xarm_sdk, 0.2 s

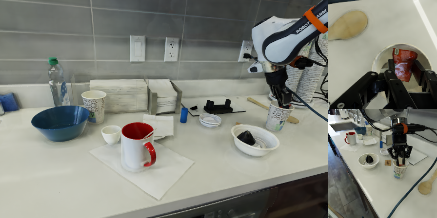R 424 -324 112, -36 -36 -86, -71 70 1, 29. Camera 217 506 395, 67 -60 -44, -64 -77 8
arm.set_servo_cartesian([424.2, -324.3, 112.5, 179.3, -30.5, -134.1])
arm.set_gripper_position(295)

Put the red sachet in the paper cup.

arm.set_servo_cartesian([425.8, -326.9, 107.1, 179.9, -30.1, -134.5])
arm.set_gripper_position(426)
